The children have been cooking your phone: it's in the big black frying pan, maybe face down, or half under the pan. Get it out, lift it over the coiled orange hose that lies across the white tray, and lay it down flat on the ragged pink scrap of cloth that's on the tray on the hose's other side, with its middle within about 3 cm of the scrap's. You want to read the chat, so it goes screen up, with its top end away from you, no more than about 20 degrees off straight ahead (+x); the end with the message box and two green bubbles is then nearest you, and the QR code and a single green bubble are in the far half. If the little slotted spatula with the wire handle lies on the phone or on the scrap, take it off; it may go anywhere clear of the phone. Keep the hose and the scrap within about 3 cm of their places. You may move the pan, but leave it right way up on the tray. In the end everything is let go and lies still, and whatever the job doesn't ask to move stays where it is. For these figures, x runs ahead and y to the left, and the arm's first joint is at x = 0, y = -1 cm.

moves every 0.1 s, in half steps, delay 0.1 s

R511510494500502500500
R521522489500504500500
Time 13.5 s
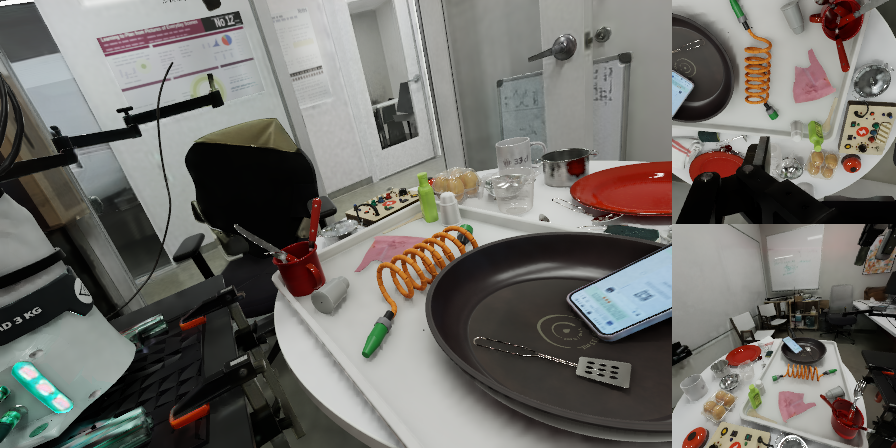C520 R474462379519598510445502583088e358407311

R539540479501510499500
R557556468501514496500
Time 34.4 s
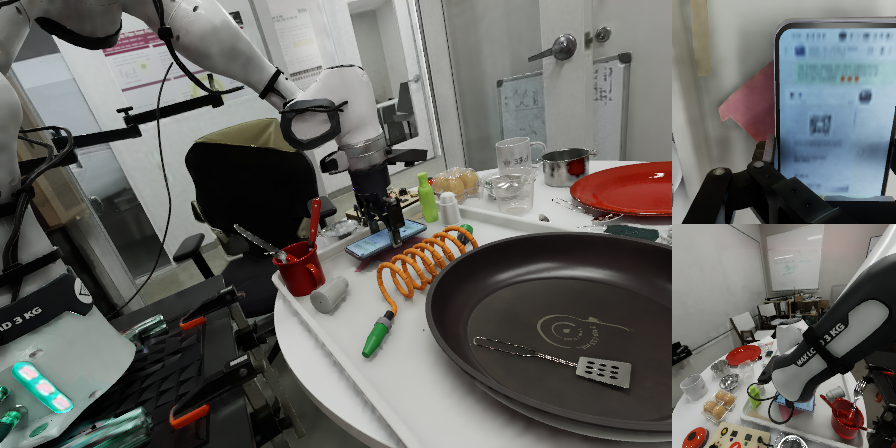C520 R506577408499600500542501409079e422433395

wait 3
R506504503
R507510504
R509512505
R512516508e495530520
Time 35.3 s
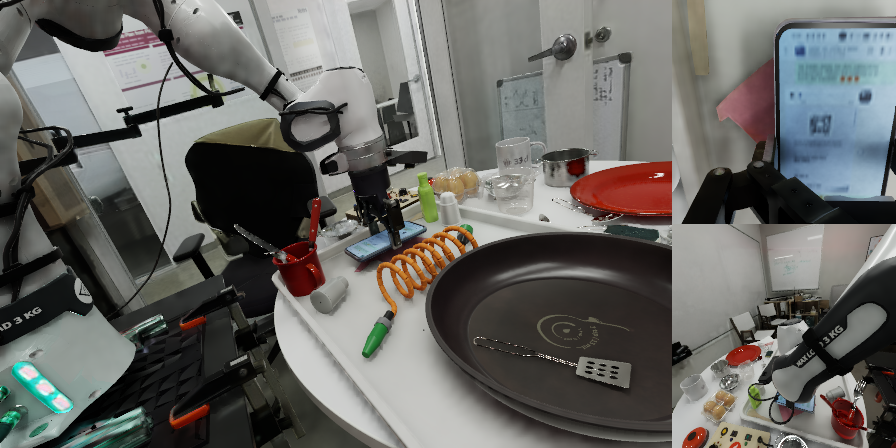C520 R506578408499600501542501409079e421435396

R515522511
R513524509
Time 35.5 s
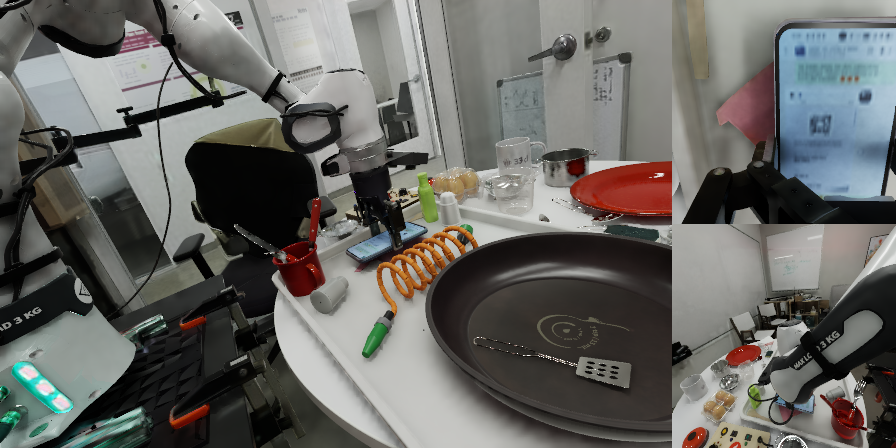C520 R506579409500600501542501409079e421437397

R512526508
R510526507e498536520
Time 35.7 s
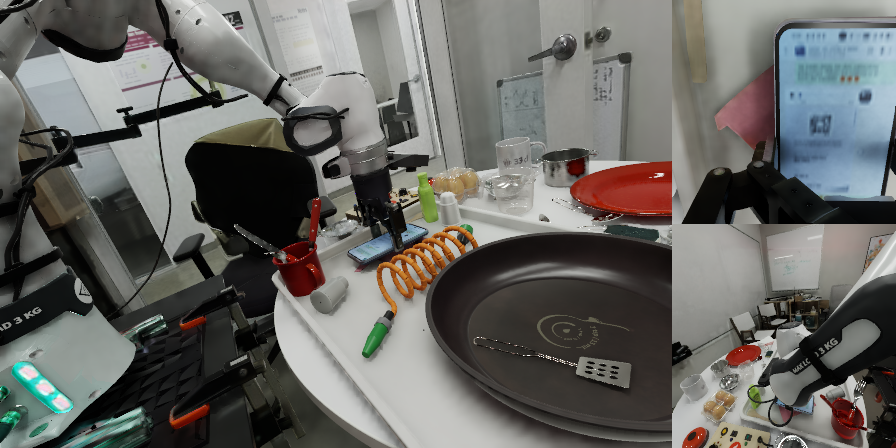C520 R507581409500600500542500409079e420438398

R509528508e498536520
R507528507
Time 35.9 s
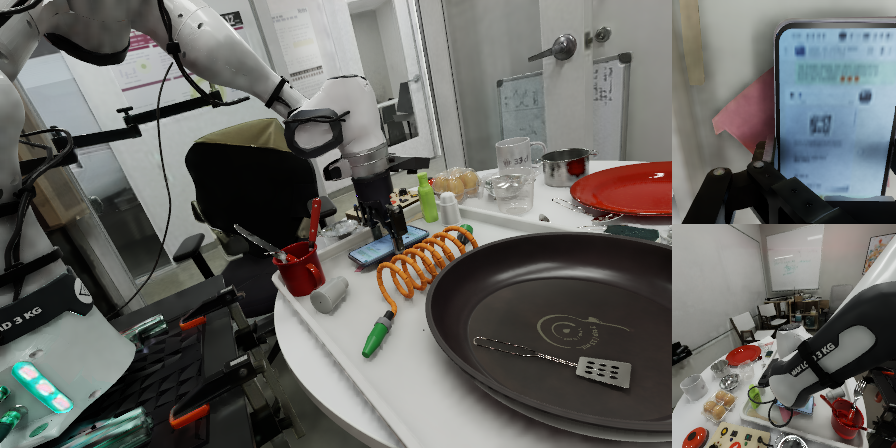C520 R506582409500600501542501409079e420440399

R509528505
R509530505
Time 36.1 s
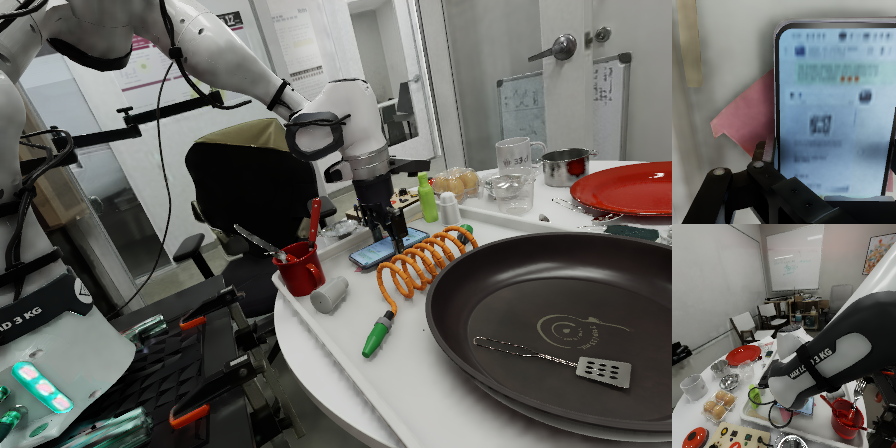C520 R507583409500600501542501409079e420440400

R500500500
R500500500500500500490
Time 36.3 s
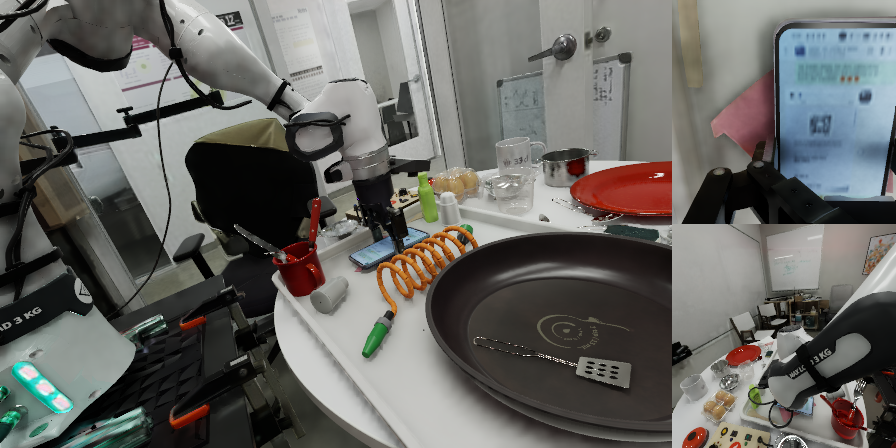C520 R507583409500600501542501409079e420441400

hold
hold
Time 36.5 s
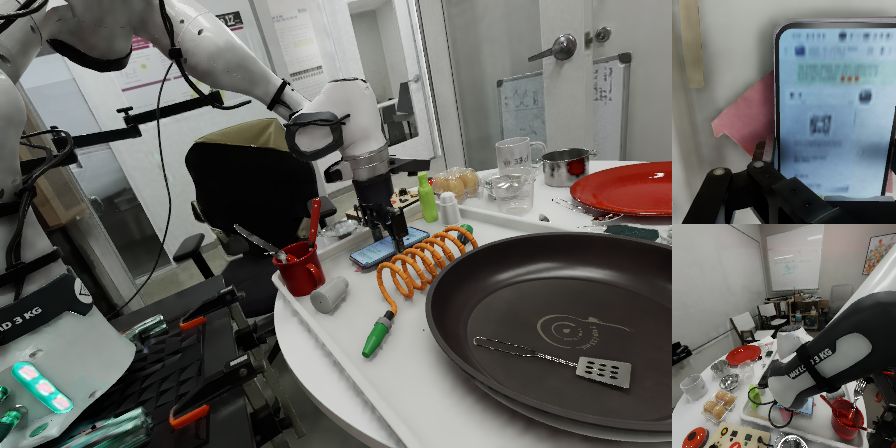C520 R507582409500600501542501409079e420441400

hold
R500502497500500500514
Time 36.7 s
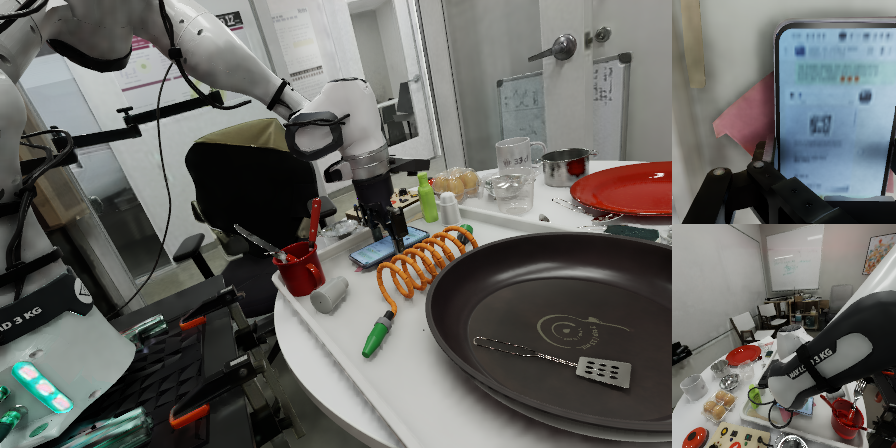C520 R507582409500600501542501409079e419441400

R500502497500500500510
R500500497500500500510
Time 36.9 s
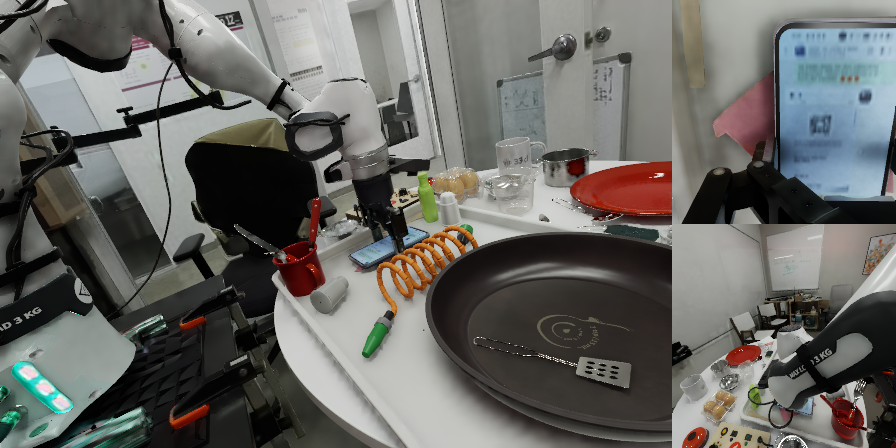C520 R507582409500600501542501409086e420441400

R499500499500500500505
R497490500
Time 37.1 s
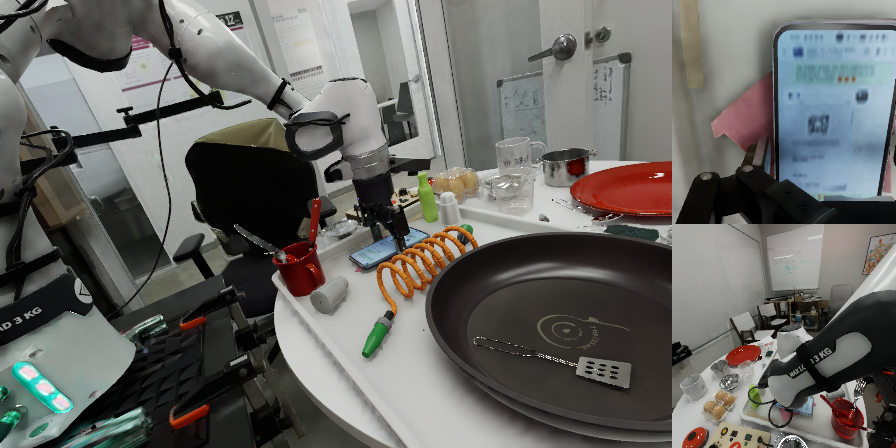C520 R507582409500600501542501409089e419440400

R497480500e485494502
R499444499e473472494
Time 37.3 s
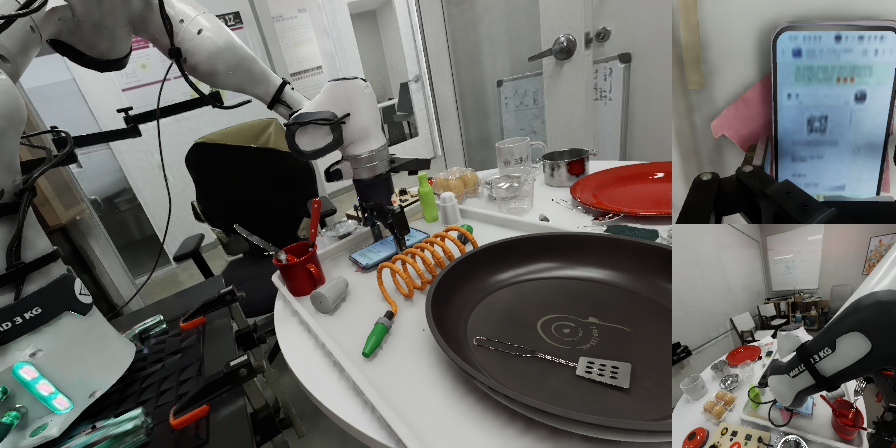C520 R507581409501600501542501409089e419440400

R501412499
R504382496
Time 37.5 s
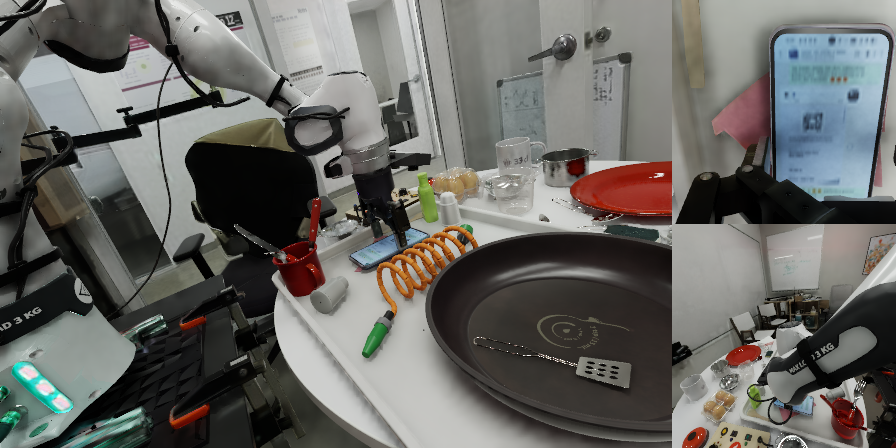C520 R509577409501600501543500410089e416439400

R503360494
R497376492500504506500
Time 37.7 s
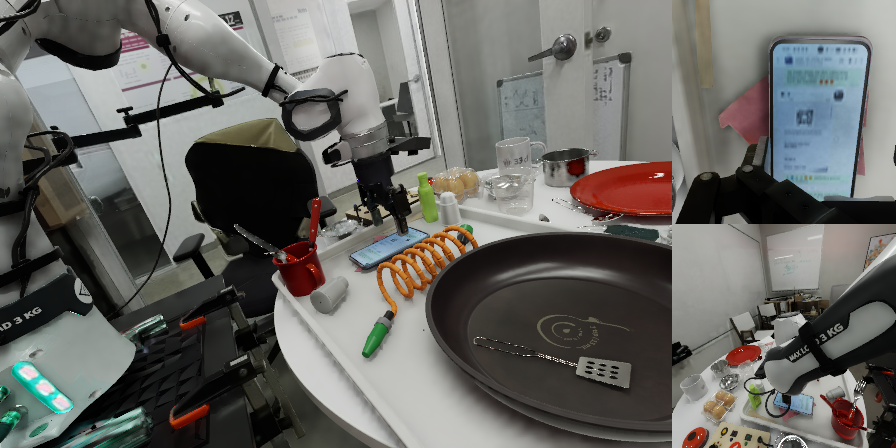C520 R511568408502600501544499410089e413435399

R490400493502504507500
R486440495500506506500e483458474
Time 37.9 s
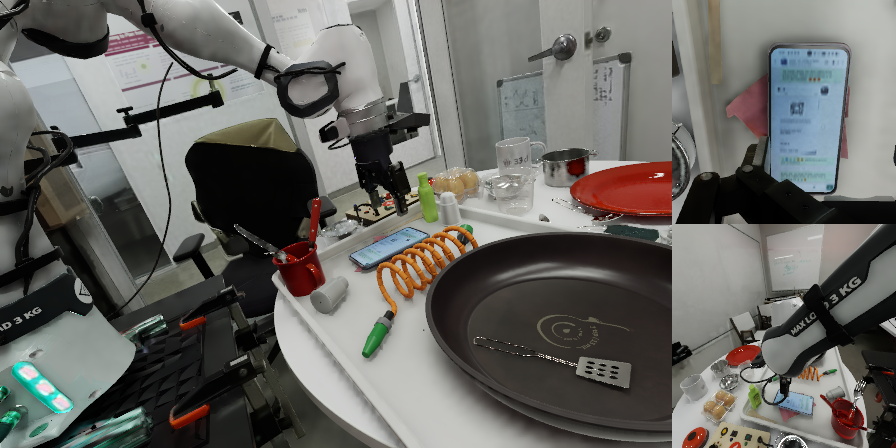C520 R512559408502600502544501410089e412430396

R484472494499504504500e488478486
R486490495
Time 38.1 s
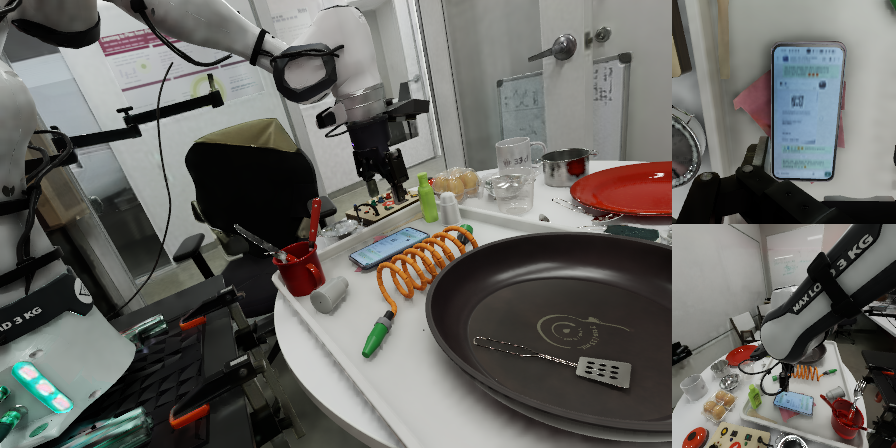C520 R511555408501600503544502410089e411428395

R487498496
R491498498
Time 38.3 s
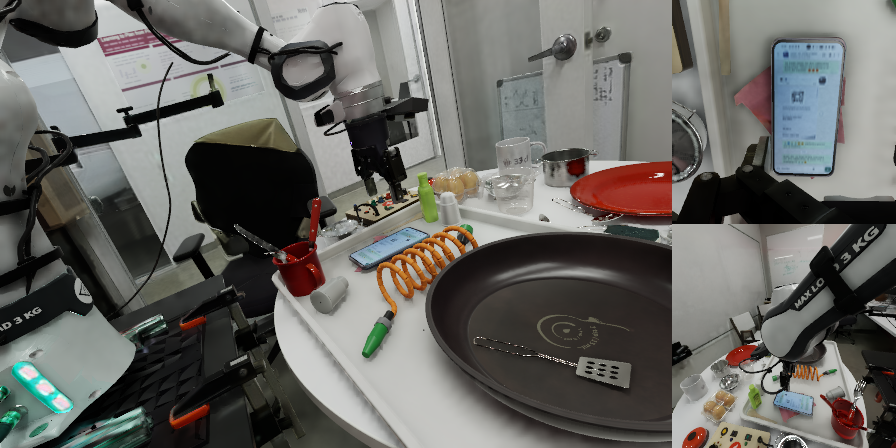C520 R510556408500600503544502410089e410428395

R496496499
R499496499
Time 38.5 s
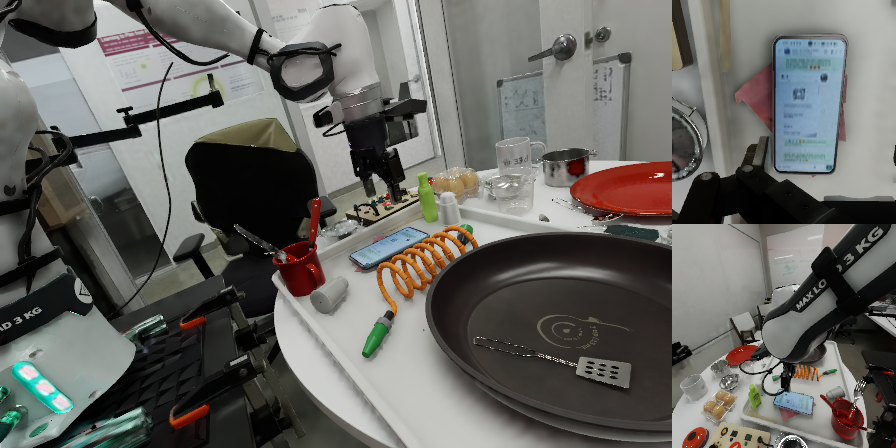C520 R510556408500600502543502410089e410428395

R500496500
R499496501
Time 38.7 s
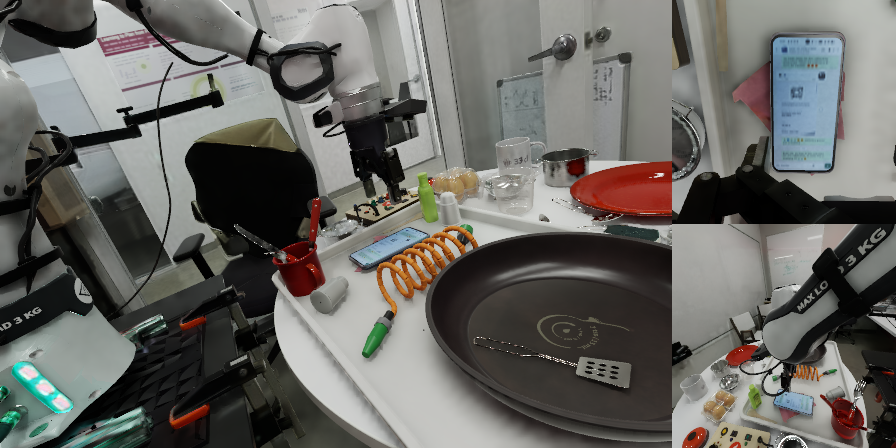C520 R510556407500600501543501410089e410428395

R500496503
R500496506
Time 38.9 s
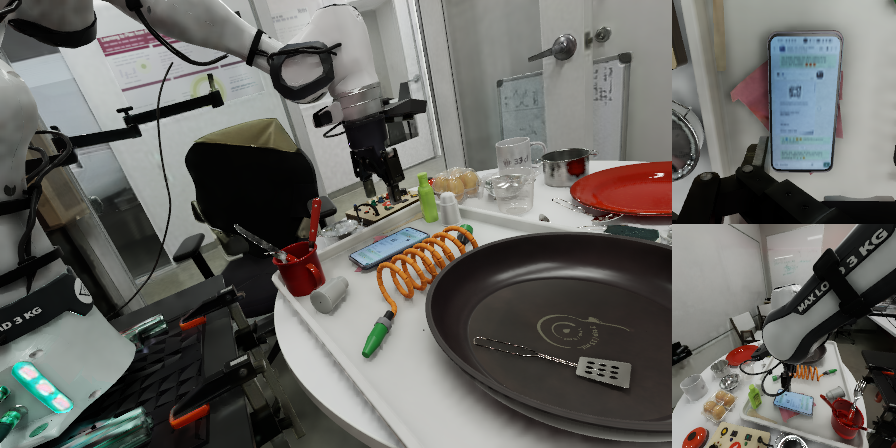C520 R510556407500600500542500409089e410428395

R500496506
hold
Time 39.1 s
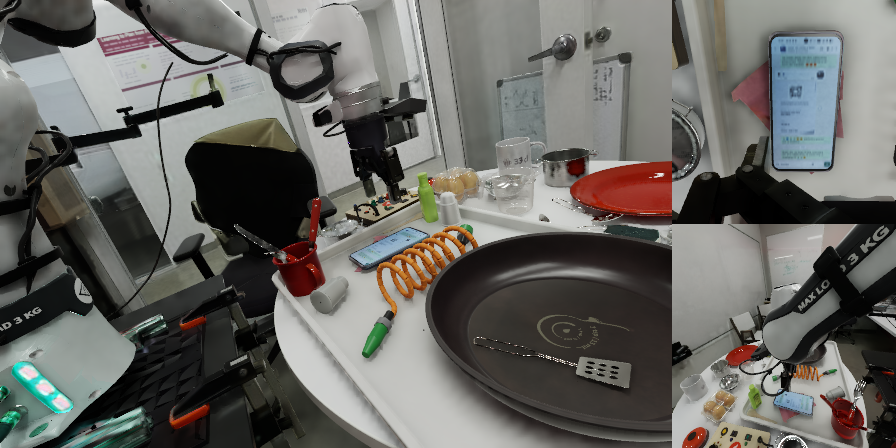C520 R509555407500600501542501409089e410427394

hold
hold
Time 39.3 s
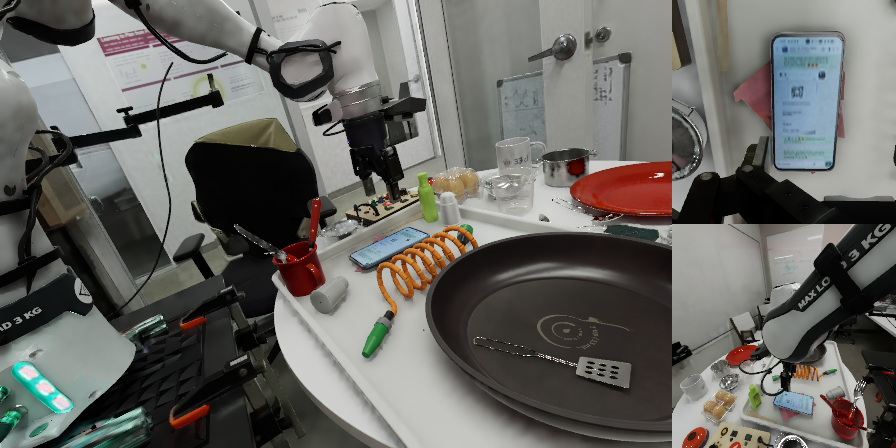C520 R509555408500600501542501409089e410427394

hold
hold
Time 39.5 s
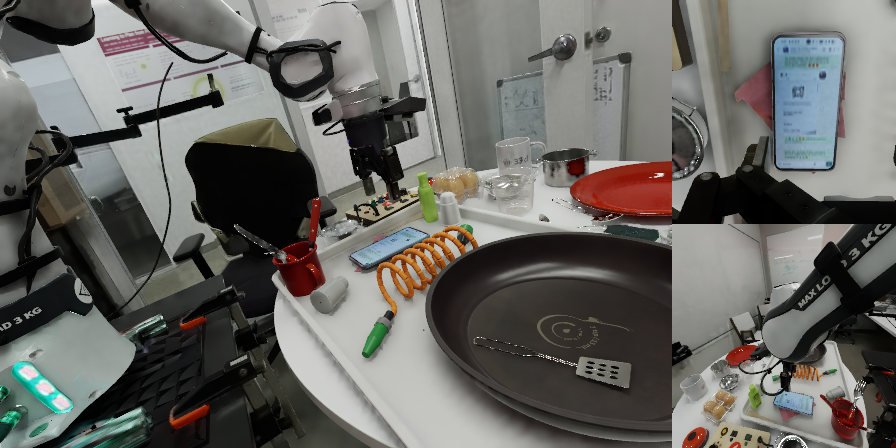C520 R509555408500600501542501409089e410427394

hold
hold
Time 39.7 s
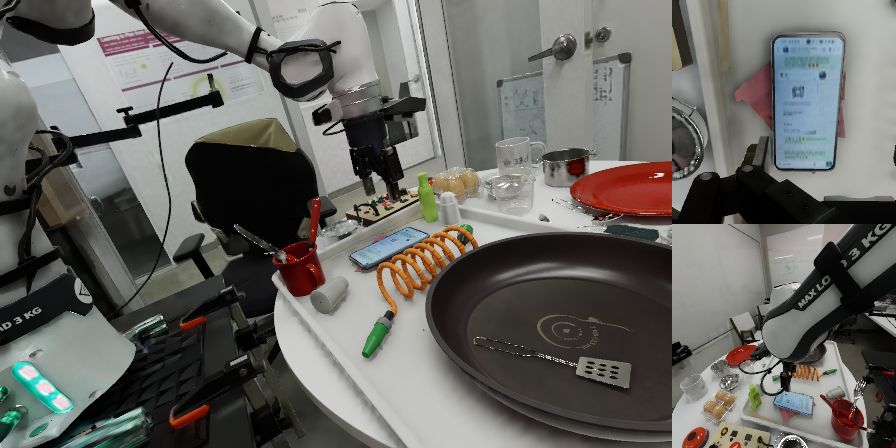C520 R509555408500600501542501409089e410427394

hold
hold
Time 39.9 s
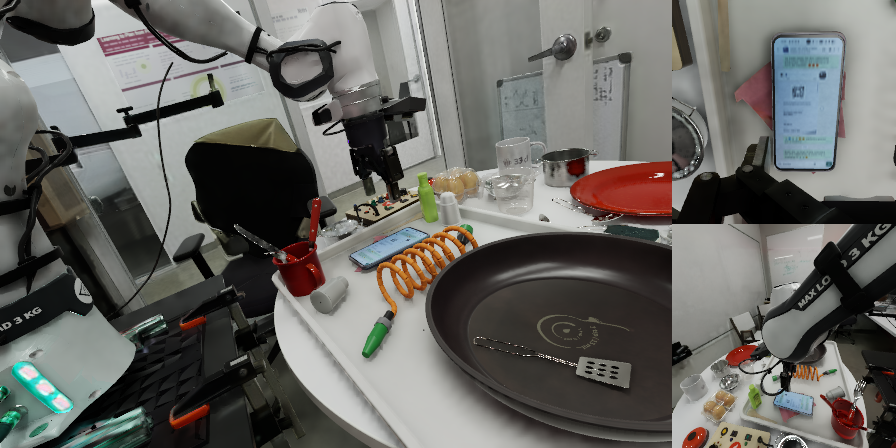C520 R509555408500600501542501409089e410427394

hold
hold
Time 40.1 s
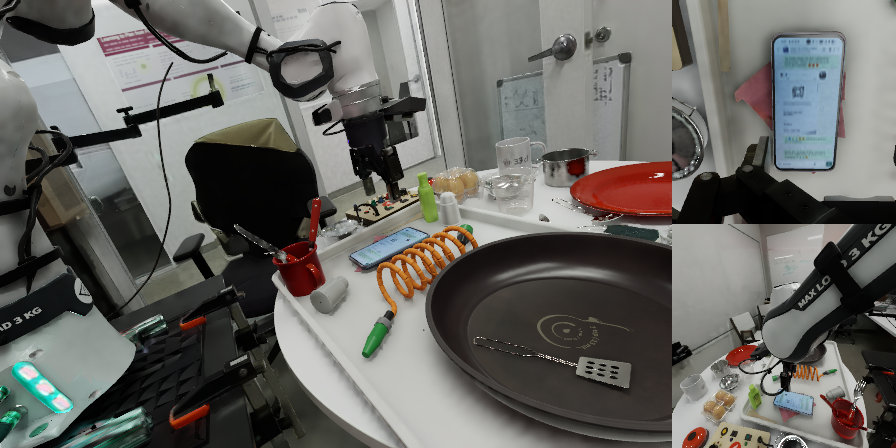C520 R509555408500600501542501409089e410427394

hold
hold
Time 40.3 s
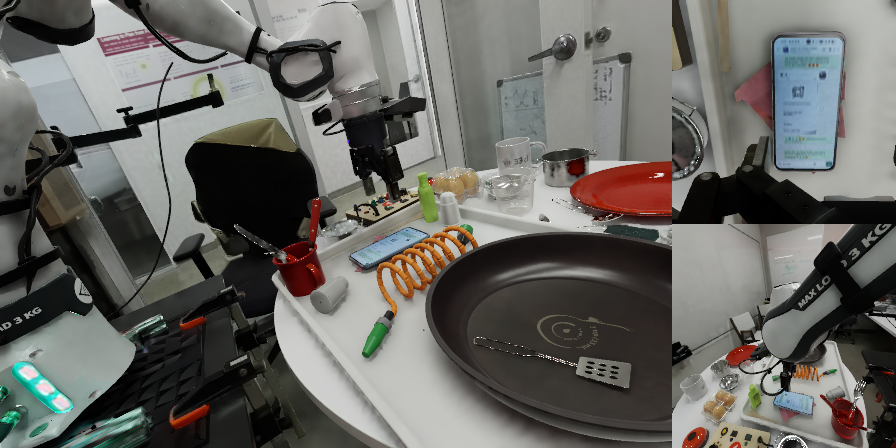C520 R509555408500600501542501409089e410427394

hold
hold
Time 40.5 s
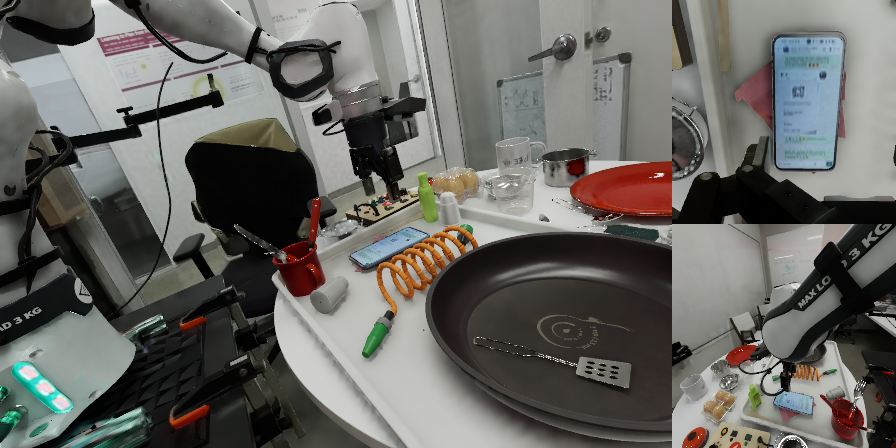C520 R509555408500600501543501409089e410427394

done
